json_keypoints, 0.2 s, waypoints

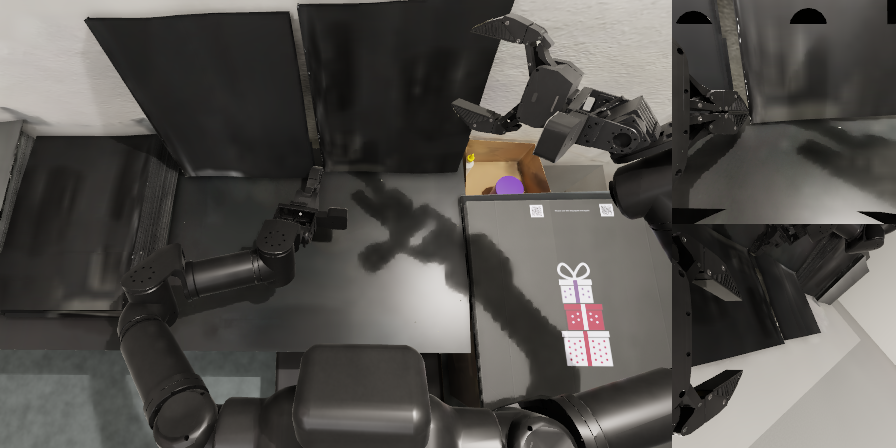R 550 -157 521, 56 78 -27, 56 -11 82, 107. L 575 107 35, 87 -13 -47, -47 7 -88, 0. Camera 145 -7 1083, 26 6 -96, 1 -100 -6
{"right": {"points": [482.8, -251.3, 554.1, 514.1, -150.3, 468.8, 585.1, -164.0, 573.8]}, "left": {"points": [470.8, 122.0, 92.1, 570.6, 107.4, 26.5, 580.0, 105.9, 44.1]}}

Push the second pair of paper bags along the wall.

{"right": {"points": [483.0, -251.1, 554.4, 514.2, -150.1, 468.9, 585.4, -163.9, 574.0]}, "left": {"points": [470.3, 129.0, 91.1, 570.1, 114.9, 25.2, 579.5, 113.4, 42.8]}}
